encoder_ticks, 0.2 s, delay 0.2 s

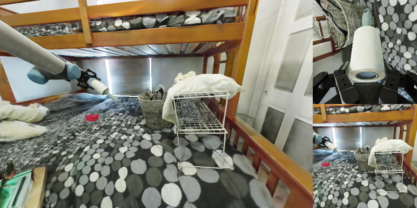R joints -130 -74 102 -156 -130 143, 491 -438 375, -4 -80 -60, 28 57 -77, 60. Camera -396 -289 475, 76 -57 -30, -60 -80 -1
572,1202,3210,271,573,3679,60

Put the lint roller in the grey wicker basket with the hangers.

391,1112,3157,265,763,3935,20
